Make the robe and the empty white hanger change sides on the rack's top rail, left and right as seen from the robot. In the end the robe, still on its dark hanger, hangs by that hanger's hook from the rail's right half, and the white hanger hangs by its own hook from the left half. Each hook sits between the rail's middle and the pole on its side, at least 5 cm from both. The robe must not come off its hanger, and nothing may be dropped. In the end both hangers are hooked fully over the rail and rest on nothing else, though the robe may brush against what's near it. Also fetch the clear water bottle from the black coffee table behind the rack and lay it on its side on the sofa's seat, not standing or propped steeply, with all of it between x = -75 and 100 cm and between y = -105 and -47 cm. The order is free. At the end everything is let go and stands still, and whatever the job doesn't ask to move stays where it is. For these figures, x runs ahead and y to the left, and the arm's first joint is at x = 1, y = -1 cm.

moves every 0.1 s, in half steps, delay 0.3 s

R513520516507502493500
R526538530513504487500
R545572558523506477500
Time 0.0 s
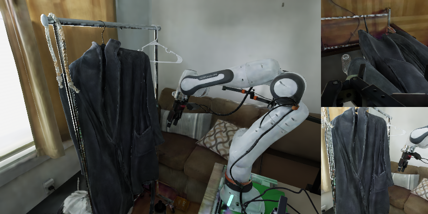C522 R515630485470594484452470418085e625546418

R560600579531510468500
R564626597536512464500
R561640605539512464500
R550652607537510467500
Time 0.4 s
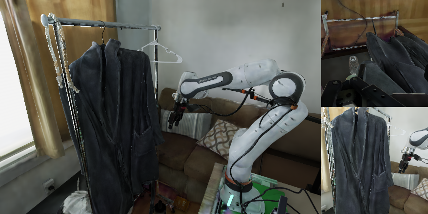C522 R519635489476596490450479416085e623545418

R540656608536508472500
R520662608532504478500
R505664605528500483500
R480666600523496494500
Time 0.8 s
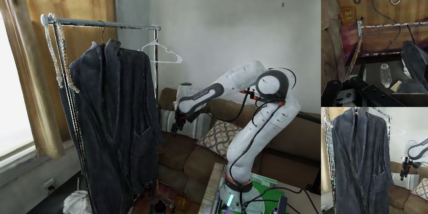C522 R527652502491599508444501417085e613543420

R462666595518492502500
R437662592513486513500
R418662592507482522500
R401660588502478528500
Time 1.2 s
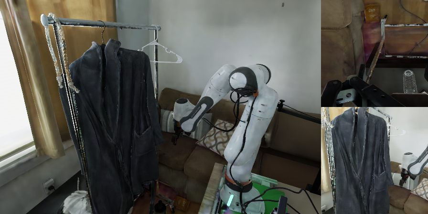C522 R530678518499597526446521419085e592543437

R391660585499476533500
R379660577497474537500
R373660573496474538500
R370660566495472540500
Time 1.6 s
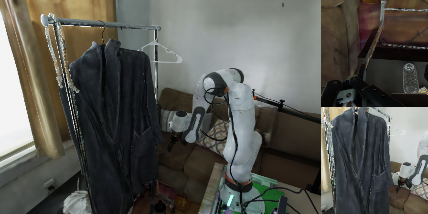C522 R521697527488595529451520415085e575551458

R365656563495472543500
R365648553494476544500
R366638547496480545500
R377618535498484542500
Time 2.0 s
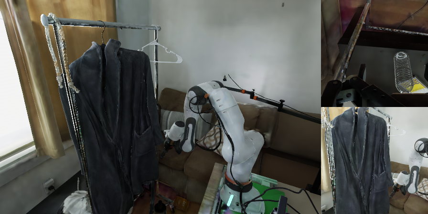C522 R503722536466591523460507409085e562576482

R387600527498488538500e547690569
R407574519501490530500e540652544
R425550514503494524500
R454528517504496515500
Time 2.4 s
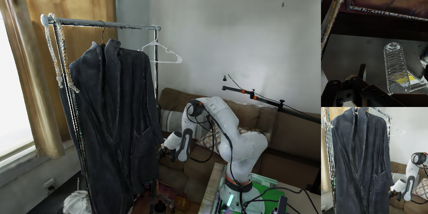C522 R486742539448584514468496405085e564603498

R472510517506496509500e514542507
R484498516505496506500
R493492514504498505500
R499494512
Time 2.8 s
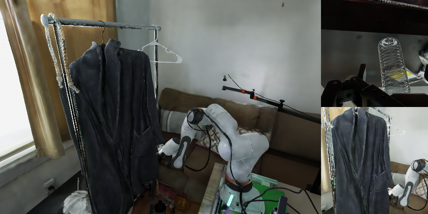C522 R476751539439578512471492405085e568619503

R500498510
R501500506
hold
hold
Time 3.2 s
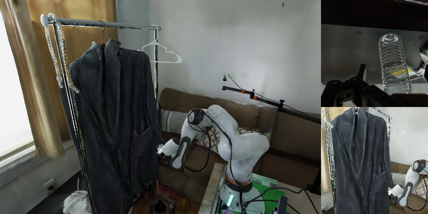C522 R475750540437577513472493404085e569621503

hold
hold
hold
hold
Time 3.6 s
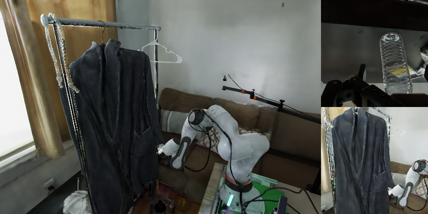C522 R475750541437576513472493404085e570622504

hold
R477506499502496504500
R455510496504492508500
R430516493504488512500
R416522491504486515500
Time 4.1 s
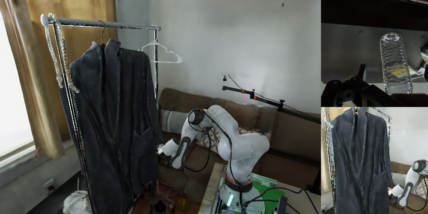C522 R474750541437576513472493404085e570623504

R415524500507490515500
R419524512509494511500
R422522515510496507500e482578480
R421516513511496502500e468562476
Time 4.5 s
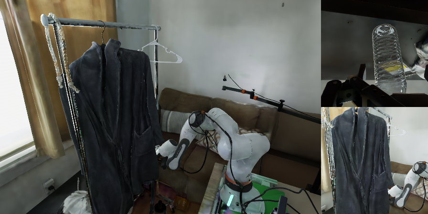C522 R464751538433574510478493403085e571629504

R426510512510498500500
R434508511510498500500
R447508507508500498500
R457508507506500499500
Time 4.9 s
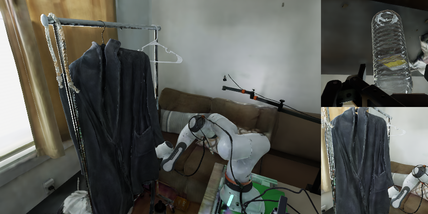C522 R454753540431571511479495402085e570639502

R471508504
R482506502
R490506500
R492506497
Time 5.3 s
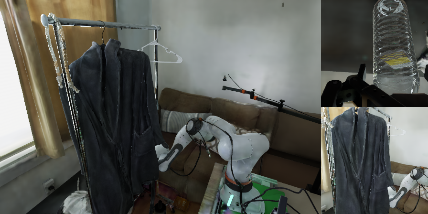C522 R446753542431571513480498402085e565643499

R492506494503498499460
R493506493503498499460
R493504493503498499460
R495504494503498499460
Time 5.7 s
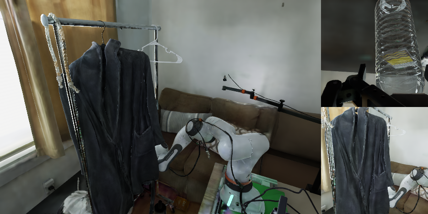C522 R446753543431571514479499402084e565644498

R507492497501500498460
R517482497499500497460
R532478495499500494460
R543476493497502493460e493422514
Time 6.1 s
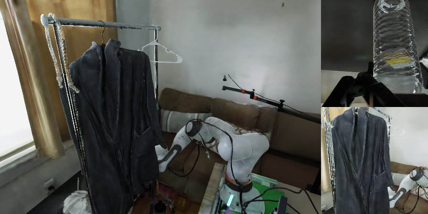C522 R444754542431571514480500402063e564644498

R539476493496502495490
R531478490496500495490
R521480487
R520482489
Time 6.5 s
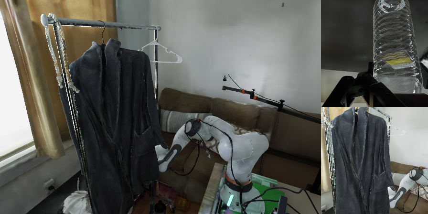C522 R446753542431571515479501402063e563642498

R518486491
R517486492
R514488490
R511492488
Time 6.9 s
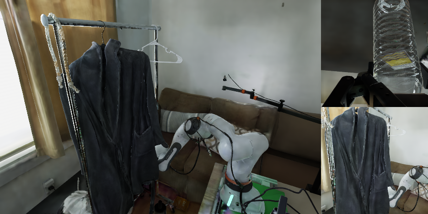C522 R448752542432572515479501402063e562638499

R507498486
R505502489
R503504492
R499504497
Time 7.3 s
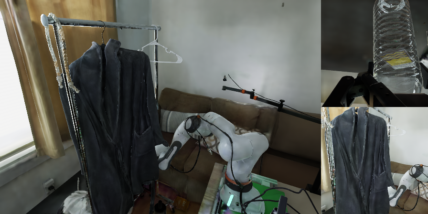C522 R449750542433573514480501402063e562635499

R497502501
R495500504
R495500504
R495500504
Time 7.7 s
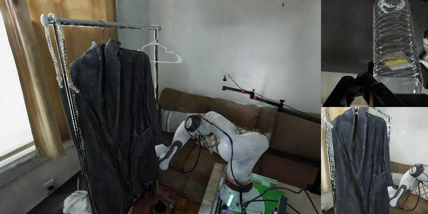C522 R450751540433573513480500402063e563634500

R495500504
R495500504
R495500504
R495502504
R496502502
R496502499
R497504498
R497504498
R523502499503494495490
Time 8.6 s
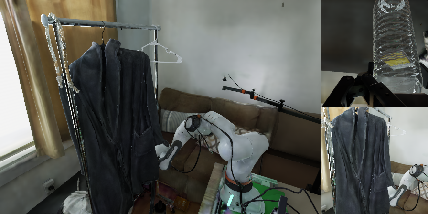C522 R450750541433573514480500402063e563634500

R548498497508486491490
R598496499516474484490
R643490501520464477490
R683486509524460468490
R707484513524458461490
R715488519526462452490
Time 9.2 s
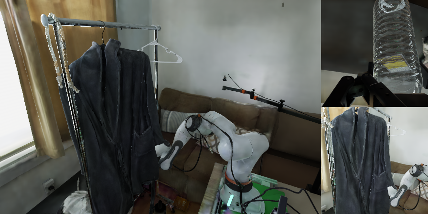C522 R454751541434574513487506401063e565633501

R712492519524464446490e552370509
R707496527524468444490e532376500
R698498536523472441490
R693496547522474440490
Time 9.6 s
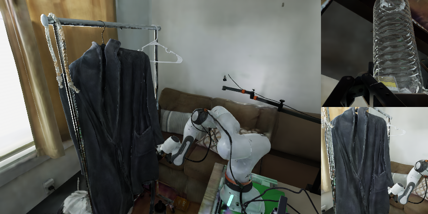C522 R480752547444582513508520402063e576623506

R691496558522476440490
R683492569522478440490
R682490578522478443490e495440487
R677490585522480443490e487454487
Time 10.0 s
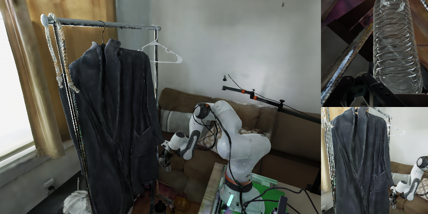C522 R507755555466592518528528408063e580612506

R674492590523480441490
R668494595525482439490
R661496601526482440490
R659504604525482439490
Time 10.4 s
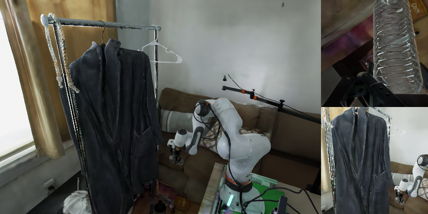C522 R533756568490596526545528415063e581606505

R658514606523484438490
R653530602520484439490
R648542599518486438490
R629554588516486445490
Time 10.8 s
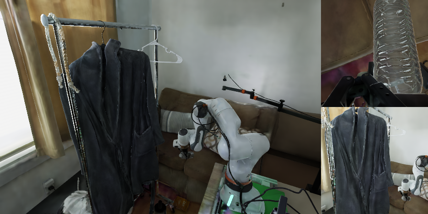C522 R558756582516592537559521422063e577606504

R612558581515486450490
R585566568513488463490e491618499
R564568558512490472490
R542572548509492480490
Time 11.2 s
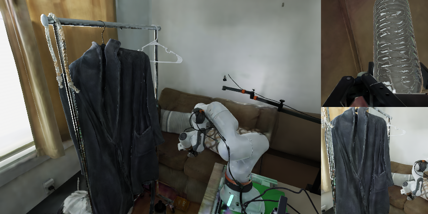C522 R579761594539581544568507427063e575616505

R531574540507494486490
R521566534506498492490
R518556527505500496490
R517534524
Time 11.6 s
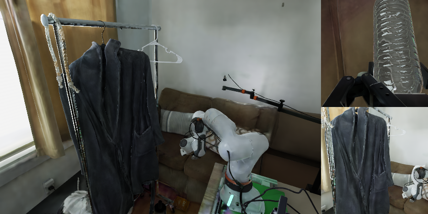C522 R588772600547573549572500431063e575631505

R519518522
R518504520506502499522
R517500514503504499522
R518498510503504499522
